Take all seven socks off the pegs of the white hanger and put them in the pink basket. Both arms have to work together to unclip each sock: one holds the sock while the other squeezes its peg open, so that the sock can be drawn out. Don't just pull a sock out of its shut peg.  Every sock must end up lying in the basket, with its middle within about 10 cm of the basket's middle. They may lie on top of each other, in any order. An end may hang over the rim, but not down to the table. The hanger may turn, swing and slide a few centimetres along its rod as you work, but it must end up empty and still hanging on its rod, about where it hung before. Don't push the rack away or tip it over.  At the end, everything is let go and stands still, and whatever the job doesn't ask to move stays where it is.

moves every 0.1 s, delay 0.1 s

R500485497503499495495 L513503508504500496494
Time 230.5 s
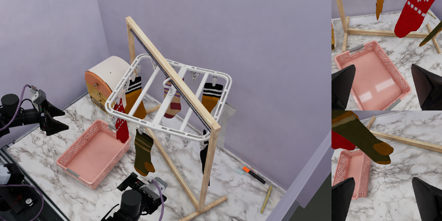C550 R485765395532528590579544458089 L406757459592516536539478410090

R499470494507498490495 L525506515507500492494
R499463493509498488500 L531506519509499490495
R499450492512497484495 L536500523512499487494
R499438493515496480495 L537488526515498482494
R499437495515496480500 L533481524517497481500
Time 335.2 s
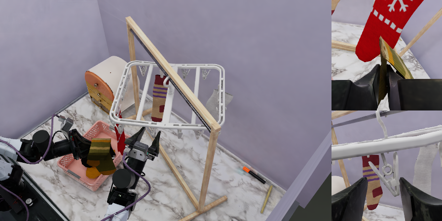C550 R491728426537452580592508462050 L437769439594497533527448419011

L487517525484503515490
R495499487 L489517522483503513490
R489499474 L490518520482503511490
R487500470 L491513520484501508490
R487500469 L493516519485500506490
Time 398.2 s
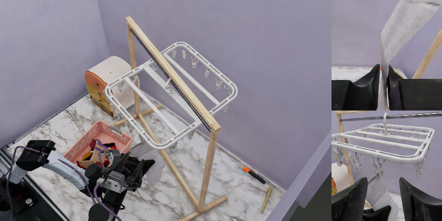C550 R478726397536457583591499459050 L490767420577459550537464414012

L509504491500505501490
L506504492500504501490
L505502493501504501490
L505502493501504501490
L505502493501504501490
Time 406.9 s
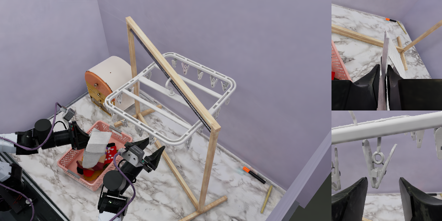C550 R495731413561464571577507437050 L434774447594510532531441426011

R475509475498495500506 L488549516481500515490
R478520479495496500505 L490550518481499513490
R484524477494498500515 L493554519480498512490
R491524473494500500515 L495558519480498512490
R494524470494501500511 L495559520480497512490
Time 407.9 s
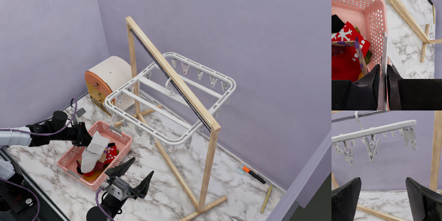C550 R485729392557460572581511442070 L428807465583548529556427461011

R499516508494500499500 L502524509491497501490
R500514506495500499500 L502525511491497502490
R500511505496500500500 L500526511492496502490
R500505502 L500522509493497502490
L501517508495497501490
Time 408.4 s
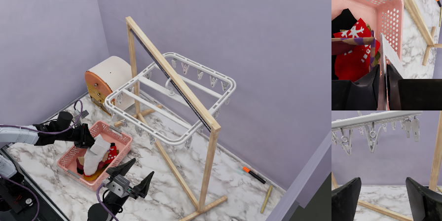C550 R485734394557464574581506441070 L428813468581552528559426469011

R500497499 L501515507495498501490
R500497498 L500515507495498501490
R500497498 L500515507495498501490
R500497498 L501514508496498500490
R500497498 L501512506497498500490
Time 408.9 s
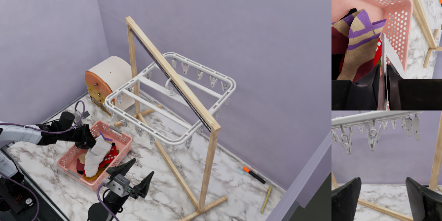C550 R485734394557465574581506441070 L428818469579555527561425474011

R500497498 L501509505497499500524
R500497499 L500506504498499500524
R500498499 L500506503498499500522
L500506504
L500506503
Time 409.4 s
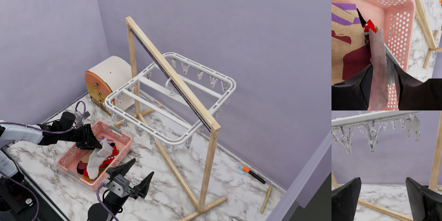C550 R485734394557465574581506441070 L428818470579555527561425475034

R500498500 L500506503
R500498500 L500504502
hold
hold
hold
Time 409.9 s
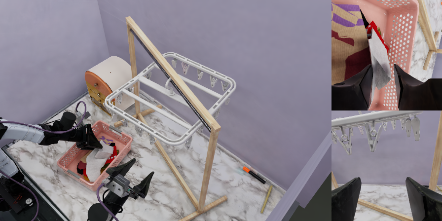C550 R485734394557465574581506441070 L428820471579555527561424476034

R500498500
hold
R500498500
hold
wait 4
L490482493504502500505
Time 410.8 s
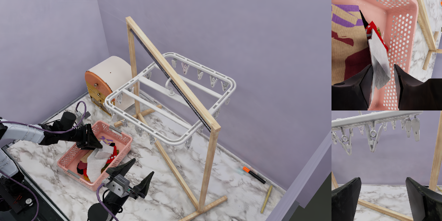C550 R485733394557464574581506441070 L429820471579555527561424476034

L480464487508503500505
L476448483515506500510
L476441481520509500507
L480453483522511503510
L484463485523511506505
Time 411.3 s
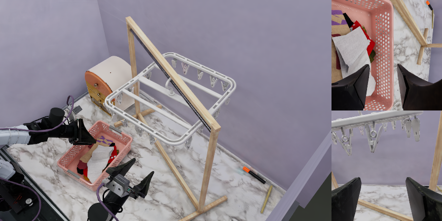C550 R485733394557464574581506441070 L422801467584545531555426461046

L488469489524511505508
L490469490526510504505
L492471494527509501507
L494472495528509500500
L496476498529508499506
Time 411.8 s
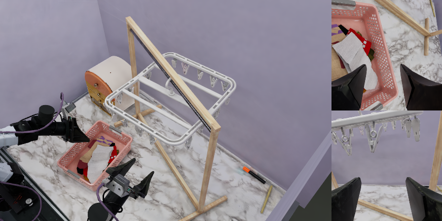C550 R485733394557464574581506441070 L420791462587539531549438439055

L497480500530507498500
L499486501523505498500
L499493502516502499500
L499498502509501501500
L499501501506500501500
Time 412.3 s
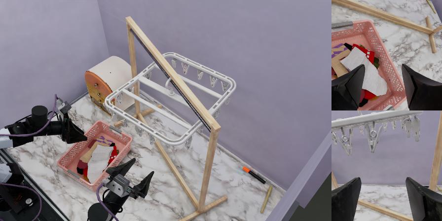C550 R485733394557464574581506441070 L419785462590529532542454422059

L499501500505500501500
L499501500504500501500
L499501500503500501500
hold
hold
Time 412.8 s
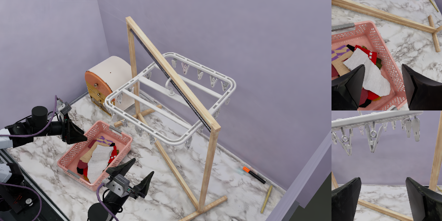C550 R485733394557464574581506441070 L419785462590529533542458420059

hold
hold
hold
hold
hold
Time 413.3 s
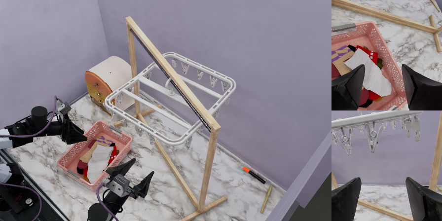C550 R485733394557464574581506441070 L419785462590529533543458420059

hold
hold
hold
hold
hold
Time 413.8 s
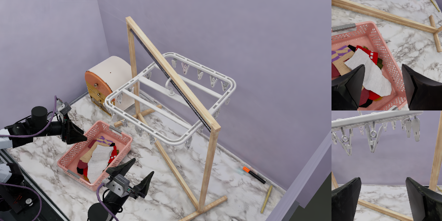C550 R485733394557464574581506441070 L419785462590529533543458420059

hold
hold
hold
hold
hold
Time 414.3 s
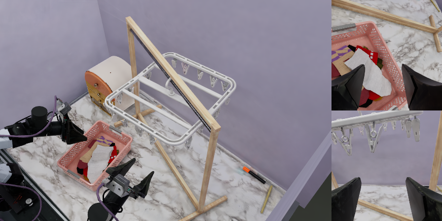C550 R485733394557464574581506441070 L419785462590529533543458420059

done
